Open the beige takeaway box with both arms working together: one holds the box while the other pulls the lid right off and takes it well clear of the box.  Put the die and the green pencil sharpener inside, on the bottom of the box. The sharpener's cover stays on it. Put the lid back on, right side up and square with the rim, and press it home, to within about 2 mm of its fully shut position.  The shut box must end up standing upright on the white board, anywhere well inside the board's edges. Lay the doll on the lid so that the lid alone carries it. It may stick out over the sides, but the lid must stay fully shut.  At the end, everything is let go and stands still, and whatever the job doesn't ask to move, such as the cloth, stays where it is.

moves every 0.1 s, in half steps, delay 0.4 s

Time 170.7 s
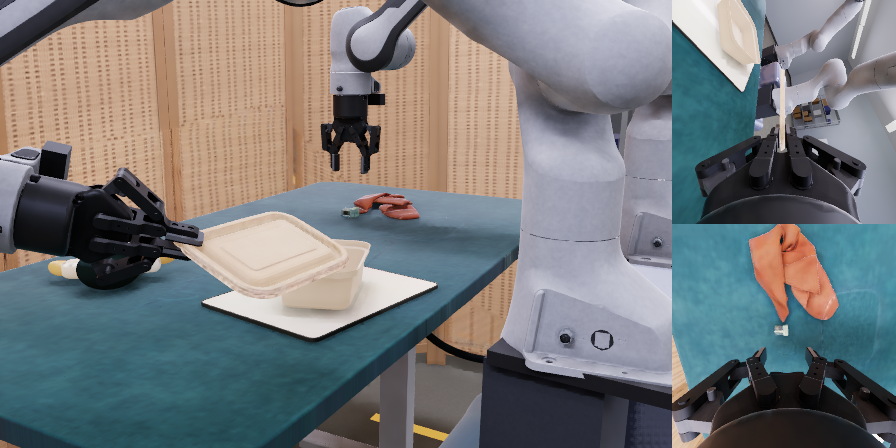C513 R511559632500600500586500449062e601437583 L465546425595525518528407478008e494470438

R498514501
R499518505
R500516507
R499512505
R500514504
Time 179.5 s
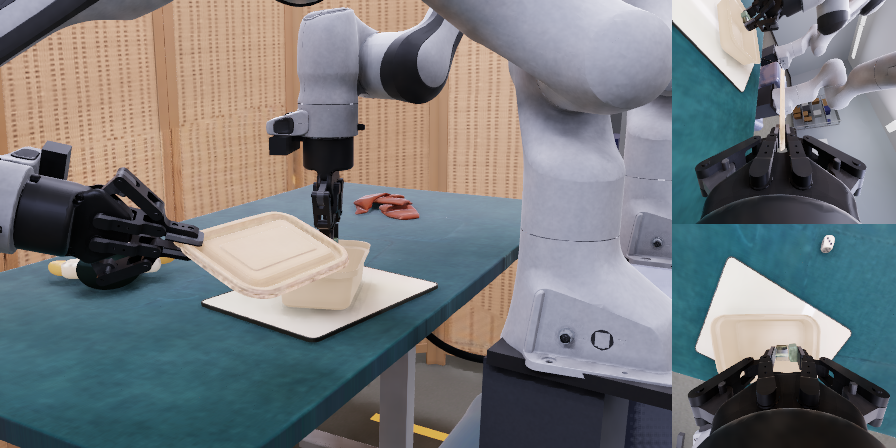C513 R499572506501600499518500598033e584442556 L465546425595525518528407478008e494470438

R496506500
R497502502
R498508501e499500491
R498514501
R498512501
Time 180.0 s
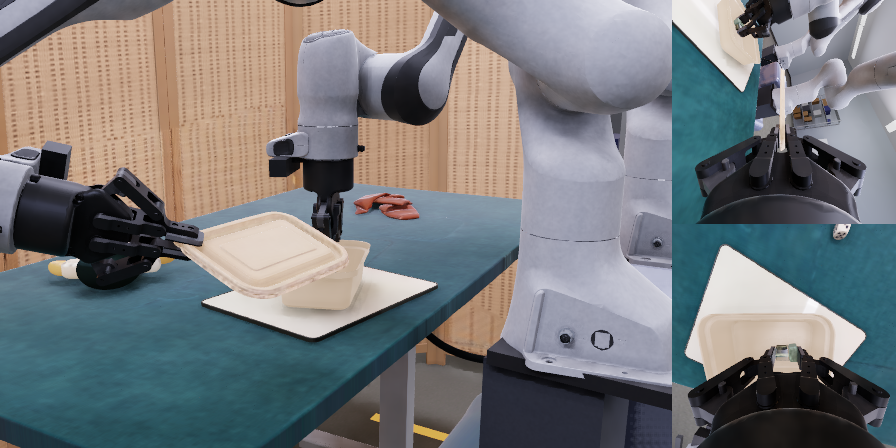C513 R499577506501600500518500598033e581446555 L465546425595525518528407478008e494470438

R498510501
R497504502
hold
R498496501
R499496503
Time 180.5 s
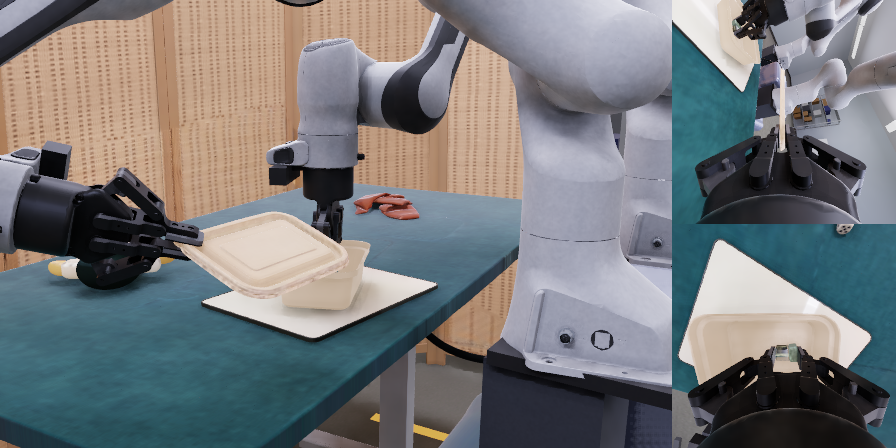C513 R499580506501600500518500598033e580447554 L465546425595525518528407478008e494470438

hold
hold
hold
hold
hold
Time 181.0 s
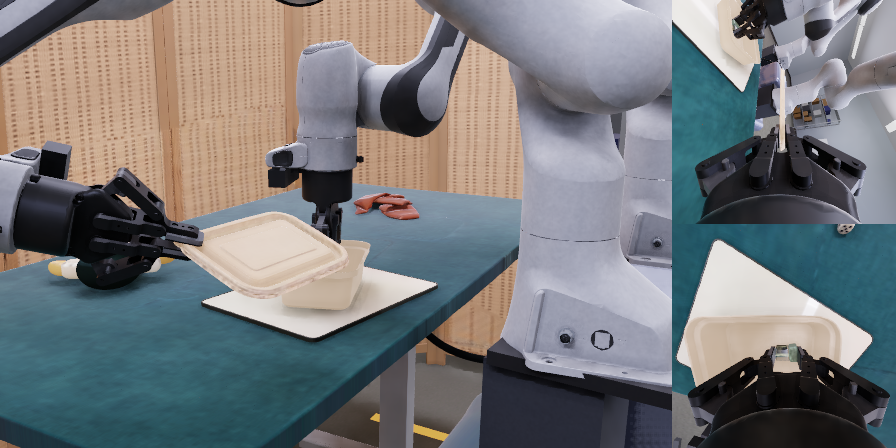C513 R499580506500600500518500598033e579447554 L465546425595525518528407478008e494470438

R500498500500500500516
R500498500500500500516
R500498500500500500516
R500500500500500500509
R500468500
R500436500
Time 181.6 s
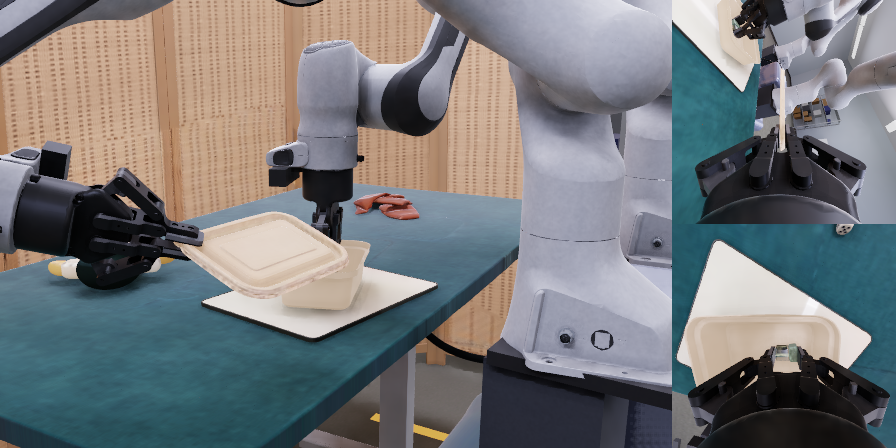C513 R499580506500600500518500598037e580447554 L465546425595525518528407478008e494470438

R485410511
R474412519499502498500
R462444526
R464466525
R462484522497502499500
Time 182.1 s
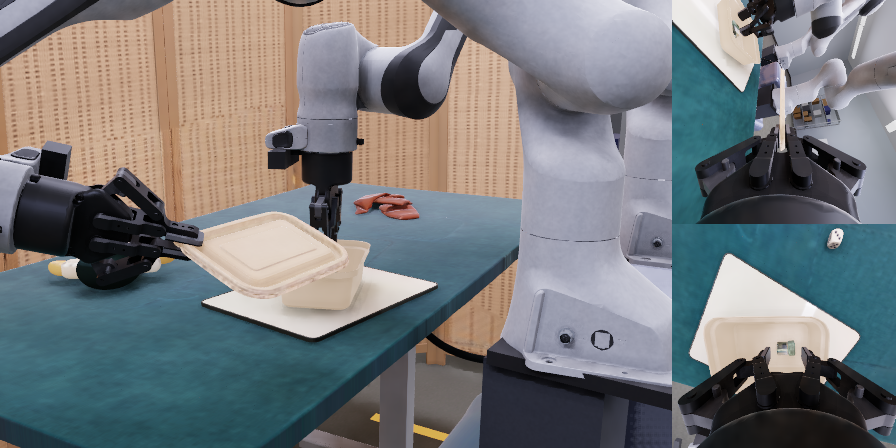C513 R498568507499600501518499598049e583443555 L465546425595525518528407478008e494470438

R457486525
R454490529
R453492527499502498500
R454496524
R453498527
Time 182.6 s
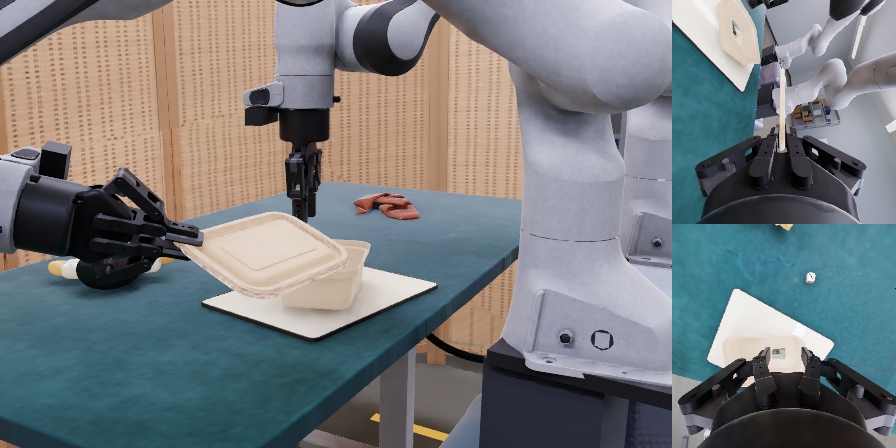C513 R487558514499600500520500598049e585442557 L465546425595525518528407478008e494470438

R453502530500502500500
R453502530
R452504528500500500495
R453506527499502498495
R452510528
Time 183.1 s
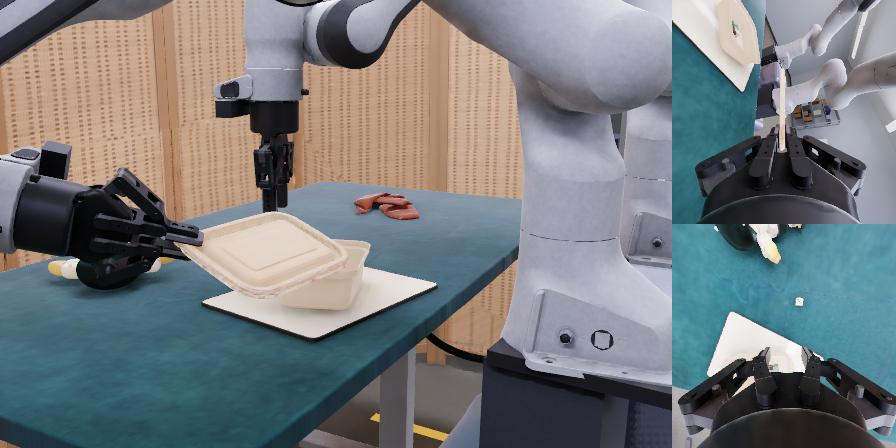C513 R477557521500600500522500597049e580447559 L465546425595525518528407478008e494470438

R452510528
R471506514
R476510511
R479514512502500499500
R472518516
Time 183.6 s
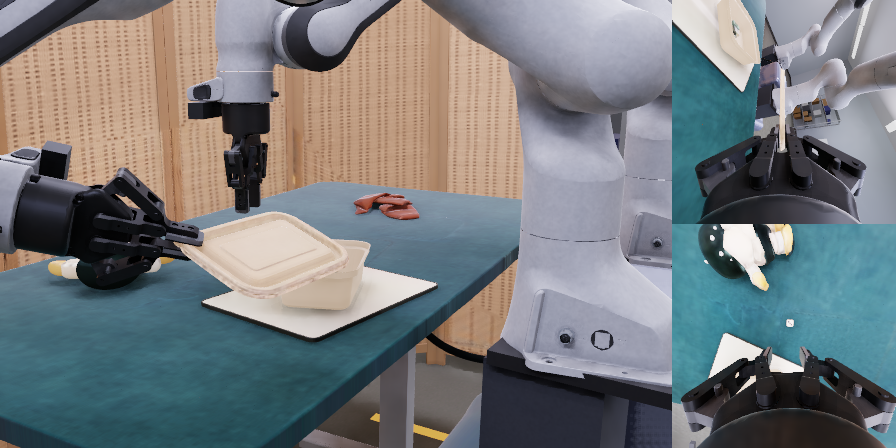C513 R465558529500600499524501597044e574455561 L465546425595525518528407478008e494470438

R482512508
R491512501
R496514500
R495520503
R492518502
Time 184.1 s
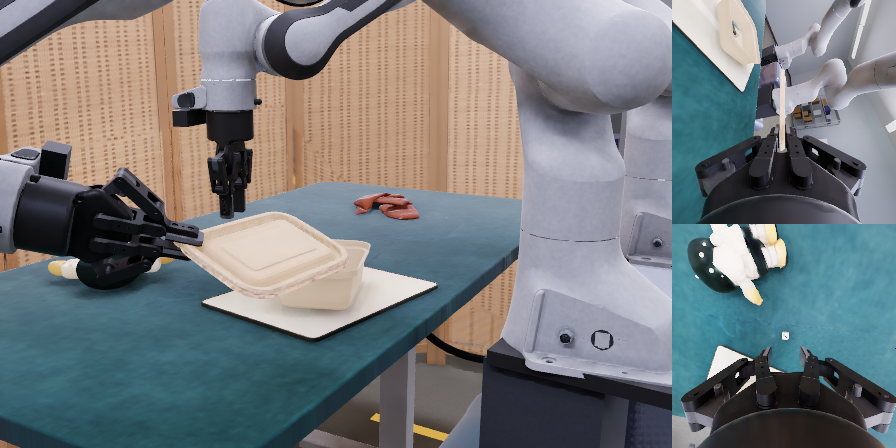C513 R459562533501600500525500597044e570461560 L465546425595525518528407478008e494470438

R494514501
R493514500
R494514501
R496508500
hold
